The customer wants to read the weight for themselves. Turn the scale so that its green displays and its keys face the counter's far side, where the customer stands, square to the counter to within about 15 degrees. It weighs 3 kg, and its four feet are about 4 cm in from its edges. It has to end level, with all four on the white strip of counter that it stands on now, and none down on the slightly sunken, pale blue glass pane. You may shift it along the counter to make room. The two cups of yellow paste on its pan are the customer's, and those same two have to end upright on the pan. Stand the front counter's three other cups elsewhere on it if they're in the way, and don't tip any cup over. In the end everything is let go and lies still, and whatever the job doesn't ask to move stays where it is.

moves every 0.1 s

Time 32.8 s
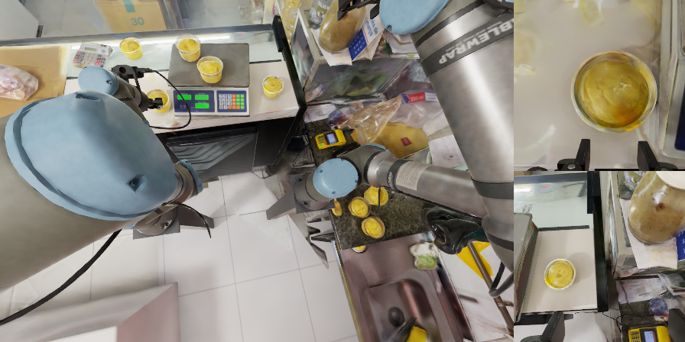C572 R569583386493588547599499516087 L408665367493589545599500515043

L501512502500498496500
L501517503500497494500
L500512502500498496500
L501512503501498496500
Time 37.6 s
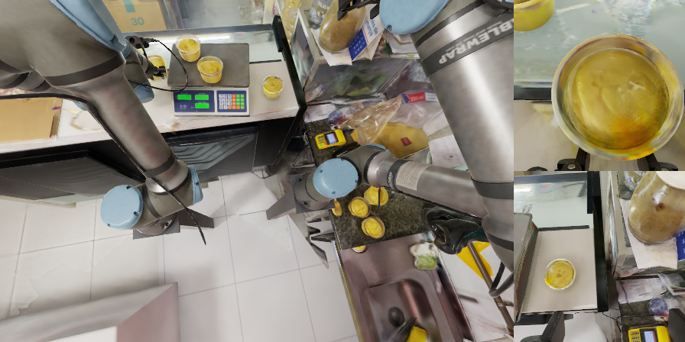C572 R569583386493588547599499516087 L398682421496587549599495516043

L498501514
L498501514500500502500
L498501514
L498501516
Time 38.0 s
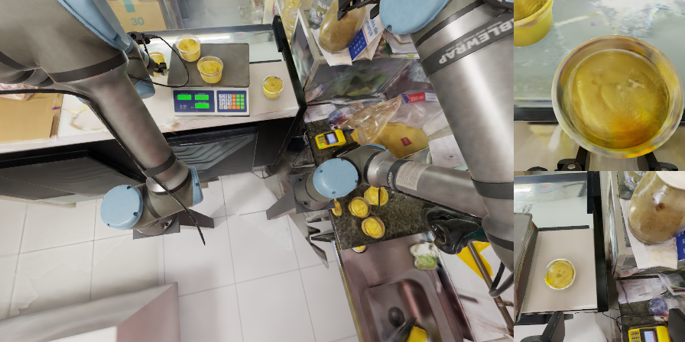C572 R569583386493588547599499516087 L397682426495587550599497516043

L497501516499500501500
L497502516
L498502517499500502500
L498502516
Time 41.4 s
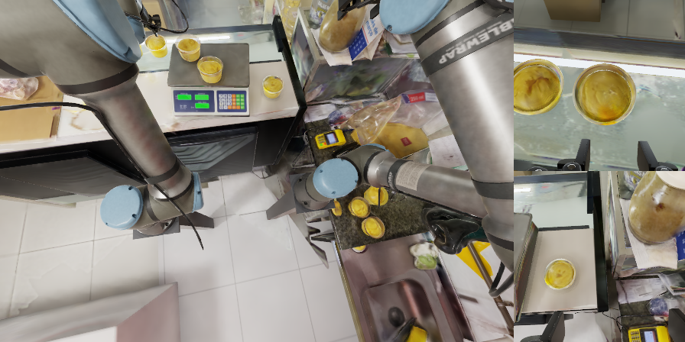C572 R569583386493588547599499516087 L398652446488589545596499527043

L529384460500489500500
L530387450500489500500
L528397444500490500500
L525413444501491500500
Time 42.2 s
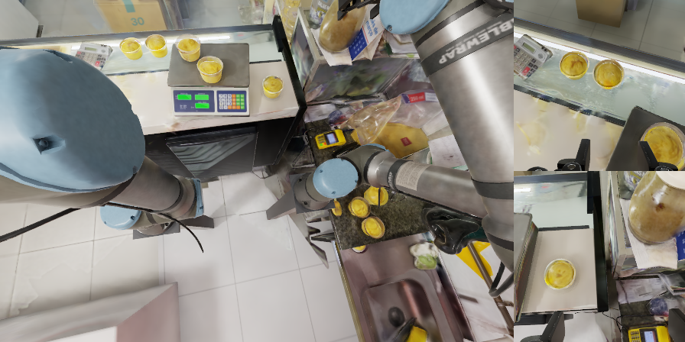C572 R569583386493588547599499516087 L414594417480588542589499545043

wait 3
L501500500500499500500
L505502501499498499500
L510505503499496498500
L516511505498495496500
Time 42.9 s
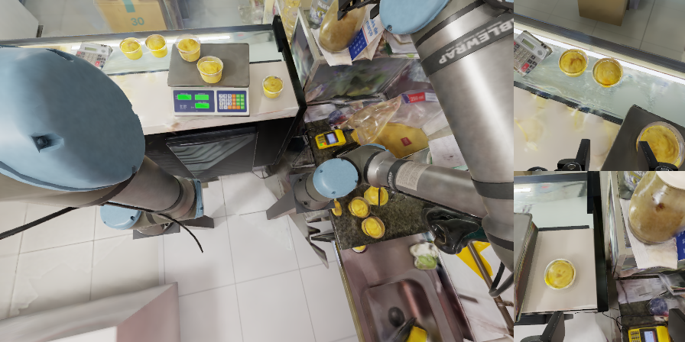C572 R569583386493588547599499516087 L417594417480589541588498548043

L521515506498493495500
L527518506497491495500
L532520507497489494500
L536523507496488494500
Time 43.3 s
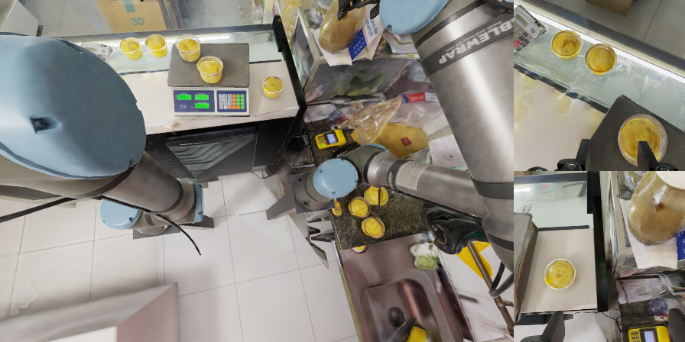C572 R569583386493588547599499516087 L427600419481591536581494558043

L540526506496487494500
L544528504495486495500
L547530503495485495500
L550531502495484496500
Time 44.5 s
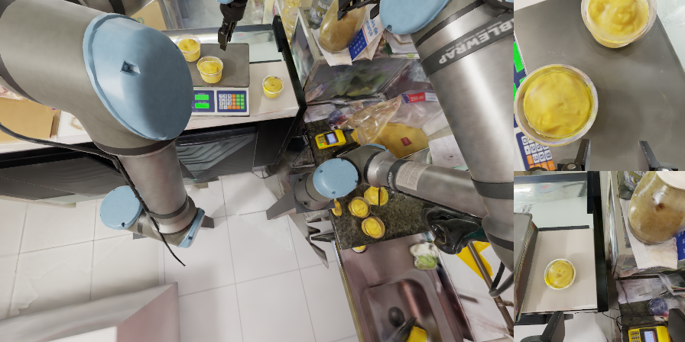C572 R569583386493588547599499516087 L482634415475596508530500595043

L548532481499484505500
L545530480499485505500
L541528480499486505500
L538526480500487505500
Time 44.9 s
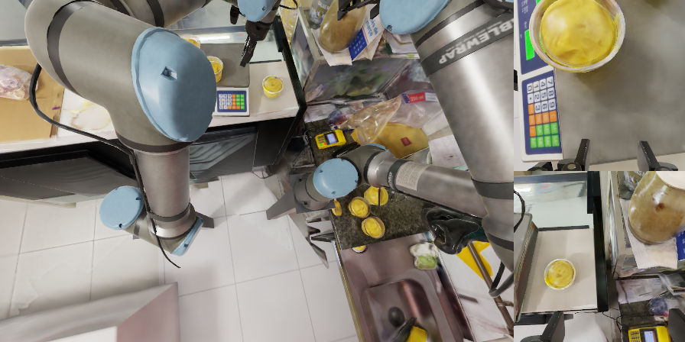C572 R569583386493588547599499516087 L498644408468595502512501599043

L534524481500489505500
L529521482501490505500
L524519484501492504500
L519516486501493503500
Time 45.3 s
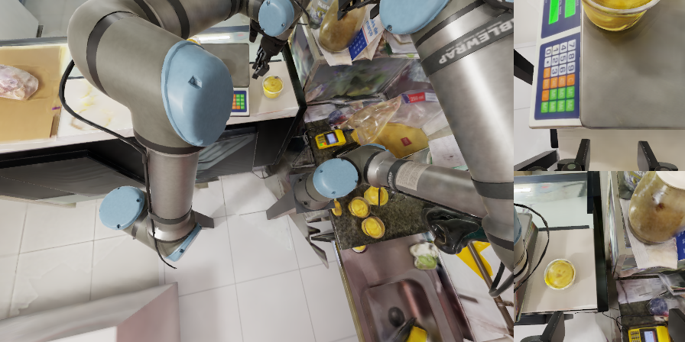C572 R569583386493588547599499516087 L509651401463593500499500600043

L514512490500496502500
L508507494500497502500
L504504497
L501502500
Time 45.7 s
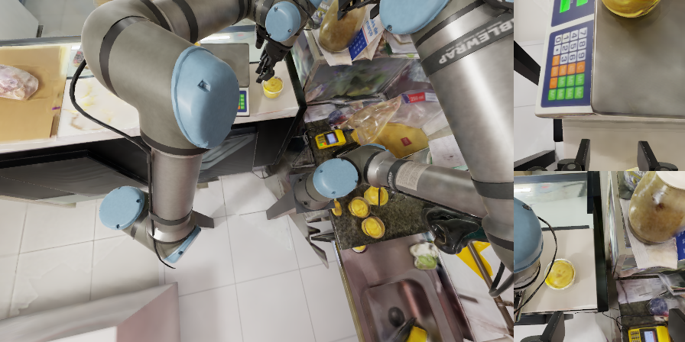C572 R569583386493588547599499516087 L512653399461592499496500600043

hold
hold
L499502499
L499502499
hold
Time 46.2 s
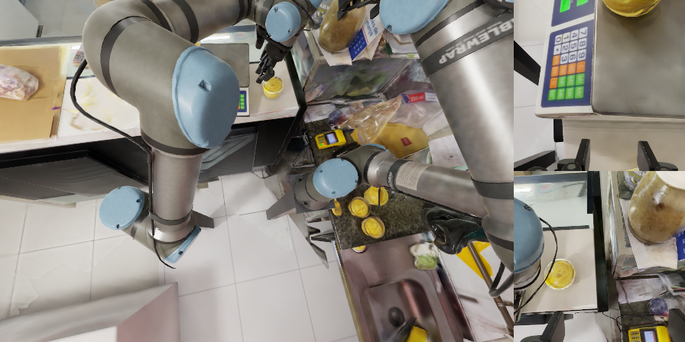C572 R569583386493588547599500516087 L511653399461592498496500600043

hold
hold
L499506501500500500466
L499512501500500500466
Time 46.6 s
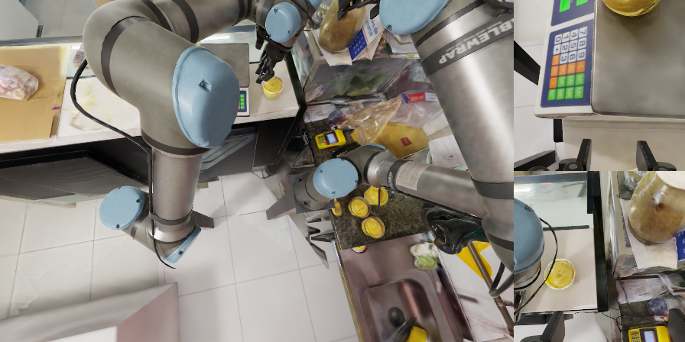C572 R569583386493588547599500516087 L511653399461592498496500600042

L498515501500500501468
L498516501500500501484
L498516501
L499517501
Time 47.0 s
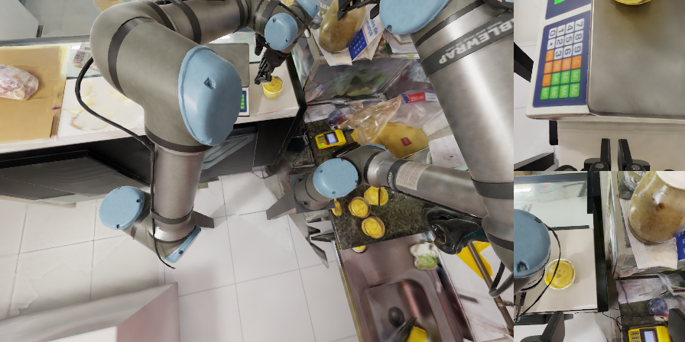C572 R569583386493588547599500516087 L511659400460592498496500600009

L498516501
L498516501500500501500
L498516501
L498517501500500502500
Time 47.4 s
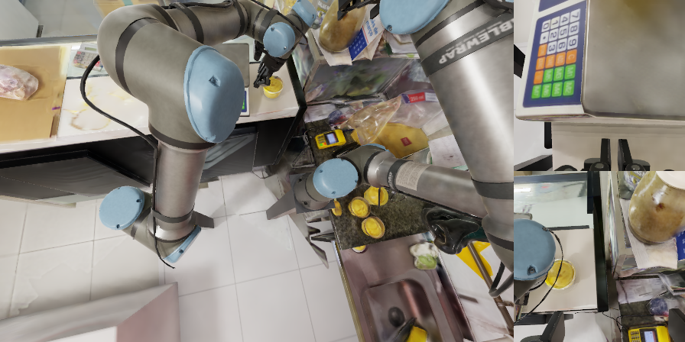C572 R569583386493588547599500516087 L510666400459591498496500600009

L498517501
L498517501
L499514500
L498514500500500501500
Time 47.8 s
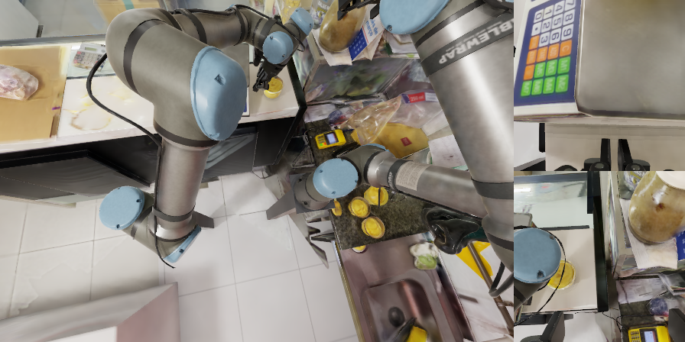C572 R569583386493588547599500516087 L509671400458591498496500600009

L497514500
L497516501500500502500
L498513500
L498510501
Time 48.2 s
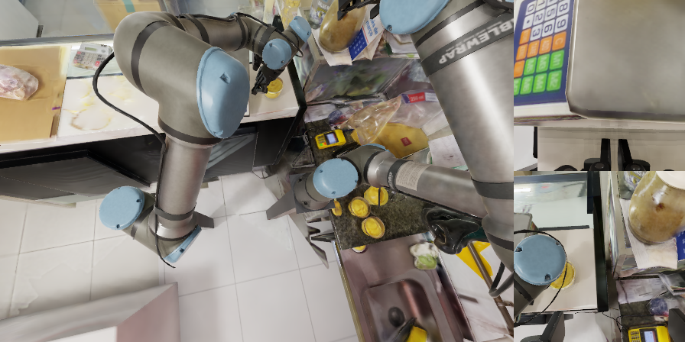C572 R569583386493588547599500516087 L508676400456590498496500600009

L498507500
L496504500
L494500500
L493497500
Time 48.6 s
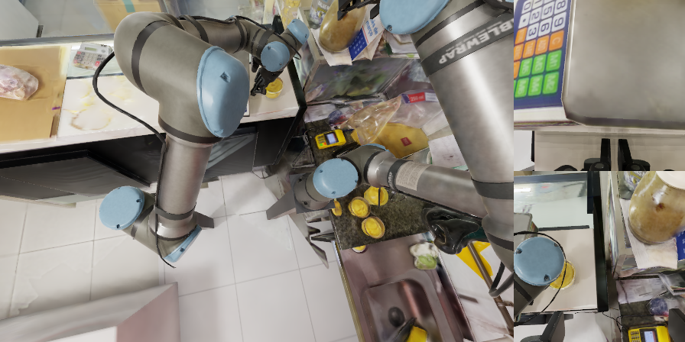C572 R569583386493588547599500516087 L507678400456590498496500600009

L494496500
L495496498
L495496496500501500500
L494495492500503499500
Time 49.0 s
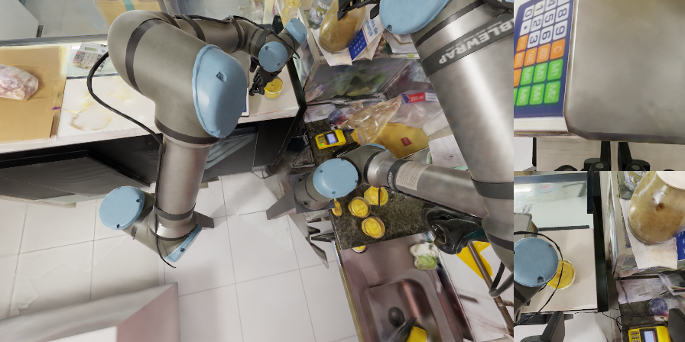C572 R569583386493588547599500516087 L505677399457590498497500600009

L492495488500505500500
L493496490500504500500
L493496491500504500500
L492496490500504500500
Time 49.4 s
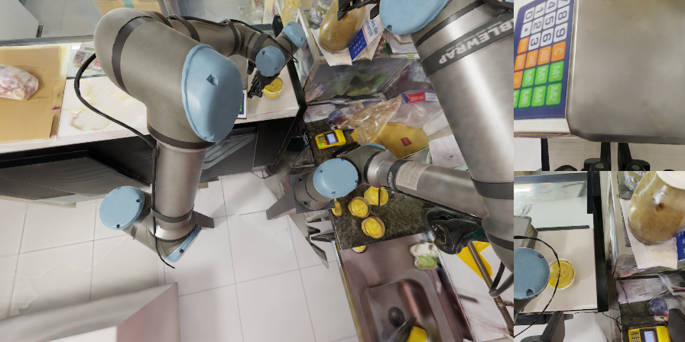C572 R569583386493588547599500516087 L504676395457590500502501600009

L490496487500505500500
L491496490501504500500
L500500500500500500500
L500500500500500500500
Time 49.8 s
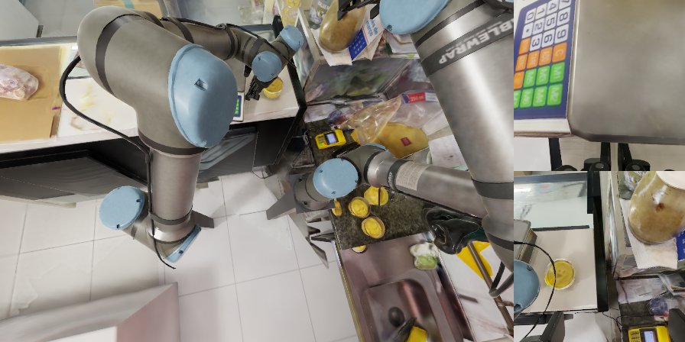C572 R569583386493588547599500516087 L502676394457590502505500600009

L507503510
L500503500
L503498504
hold
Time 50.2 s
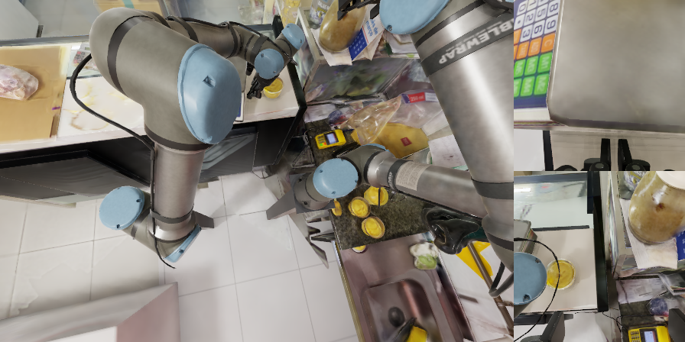C572 R569583386493588547599500516087 L503677395457590501504501600009

hold
L499499497
L499498495
L497497491500502499500
L496496490500503499500
L494496487500505499500
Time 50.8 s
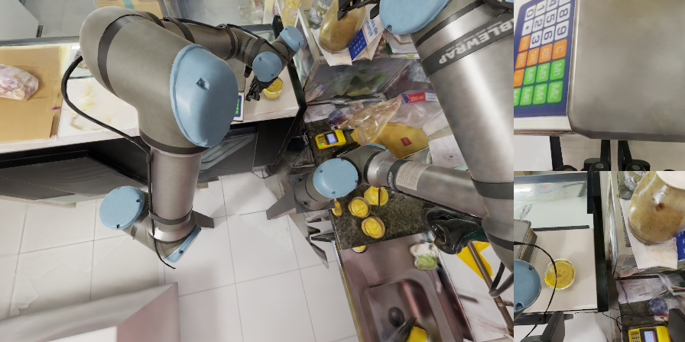C572 R569583386493588547599500516087 L502677392458591502507501600009

L494496488500504499500
L494496489501504499500
L493497489500503499500
L492498490500503499500
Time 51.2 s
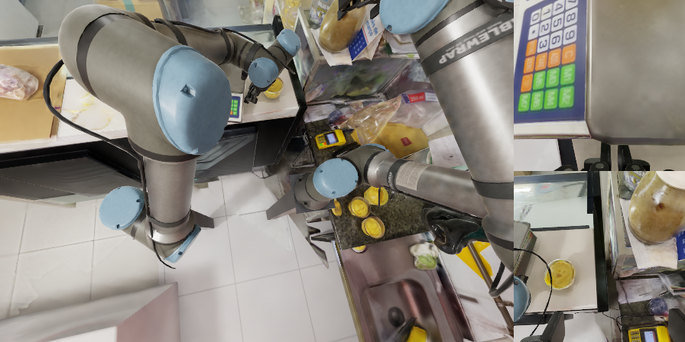C572 R569583386493588547599500516087 L500676388460591504512501599009

L492498490499503500500
L492498492500503500500
L500500500500500500500
L500500500
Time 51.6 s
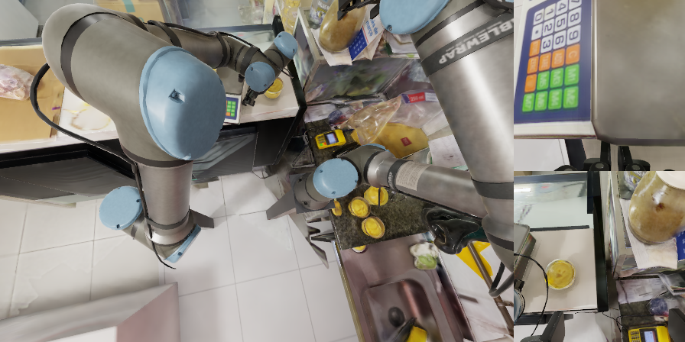C572 R569583386493588547599500516087 L499676386460592505514501599009

L506500506
L502501500
hold
hold
hold
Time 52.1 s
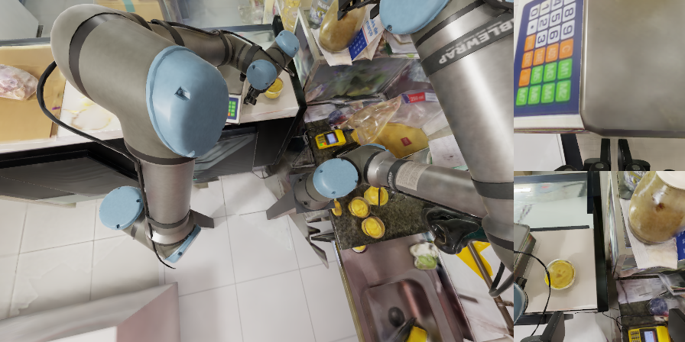C572 R569583386493588547599500516087 L500676387460592505513501599009

L501500500500499501490
L502500499500499501490
L502499498501499502491
L501499497
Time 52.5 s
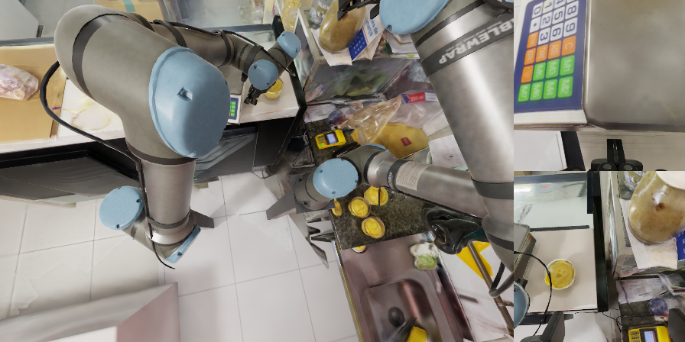C572 R569583386493588547599500516087 L501676386459591505512500599000

L501499498501499502500
L501500498
L502499498500499502500
L501500497
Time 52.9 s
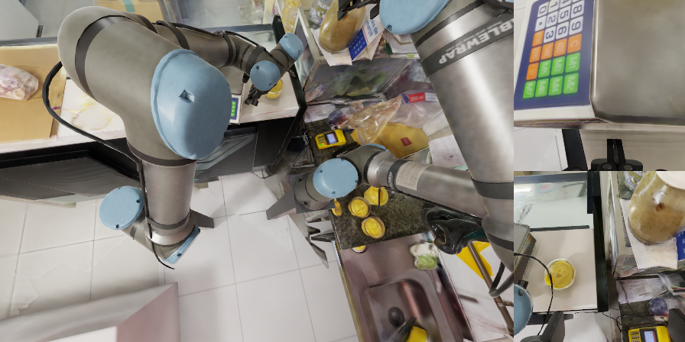C572 R569583386493588547599500516087 L501676385457590504511500599000

hold
L500500499500500501500
L500500498
L500500497501500502500
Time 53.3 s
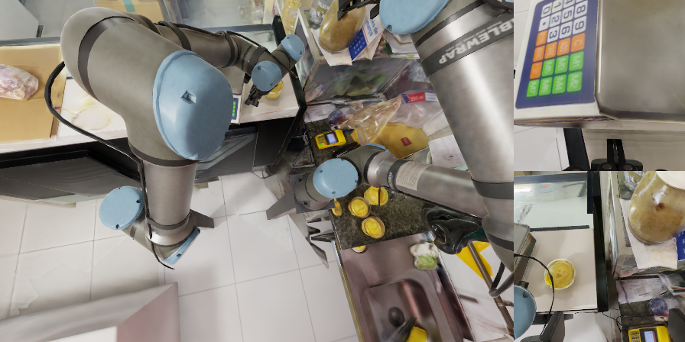C572 R569583386493588547599500516087 L501676385456590504511501599000

L500500497
L500500498
L499500498500500501500
L500500497
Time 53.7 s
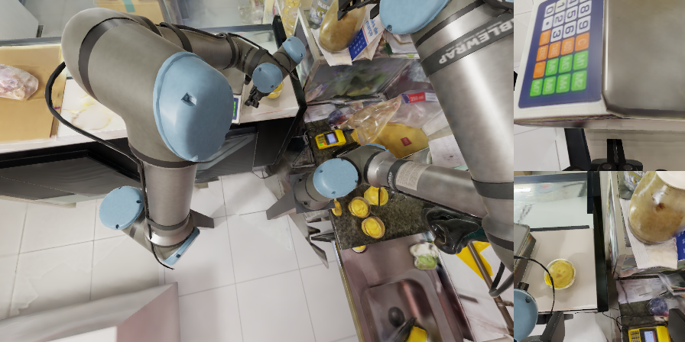C572 R569583386493588547599500516087 L501676384454589505511500599000

L500500497500500502500
L500501497
L499501497500500502500
L499501497
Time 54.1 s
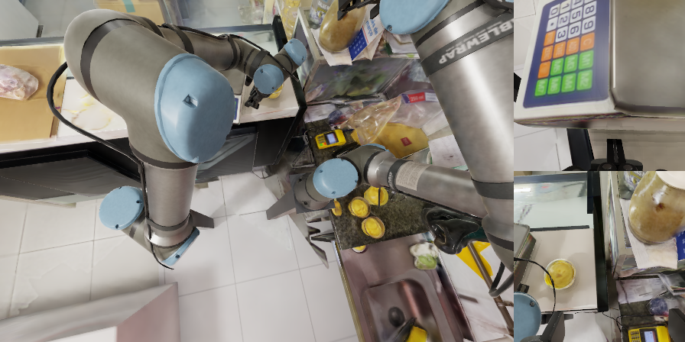C572 R569583386493588547599500516087 L501676383453588505511500599000

L500500497500500502500
L500500497
L500500497500500502500
L500501498
